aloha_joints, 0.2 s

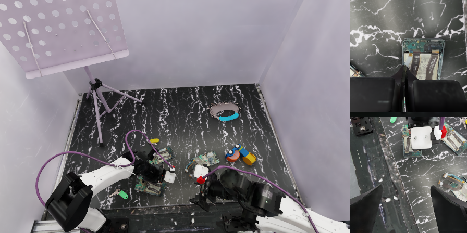R joints 62 37 41 -33 -9 -2, 94 -76 208, 28 83 -48, 94 -34 -3, 78. L joints -41 89 49 -35 27 62, 190 77 35, -12 -50 -86, -96 28 -3, 0. Camera -93 -18 974, 56 0 -83, -4 -100 -3
[-0.715, 1.558, 0.862, -0.604, 0.470, 1.082, 0.00, 1.081, 0.638, 0.715, -0.573, -0.161, -0.027, 0.84]

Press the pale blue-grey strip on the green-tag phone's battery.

[-0.711, 1.597, 0.861, -0.604, 0.461, 1.088, 0.00, 1.081, 0.638, 0.715, -0.573, -0.161, -0.027, 0.83]
